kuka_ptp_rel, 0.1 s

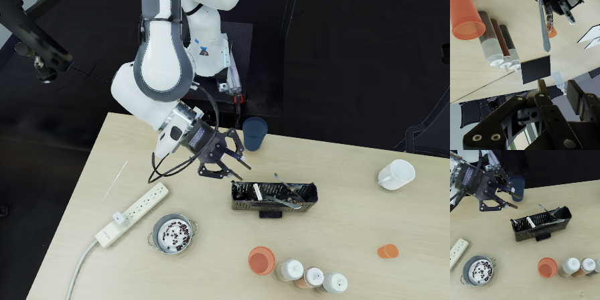R joints -24 4 26 -134 83 128 -106, 557 176 292, 32 81 -50, -76 53 37, 28. Camera 817 164 893, -46 -5 -89, -11 99 0

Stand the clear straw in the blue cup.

PTP_REL {A1 0.07, A2 0.16, A3 -0.01, A4 0.02, A5 0.01, A6 -0.03, A7 -0.12}
GRIP(28.8)
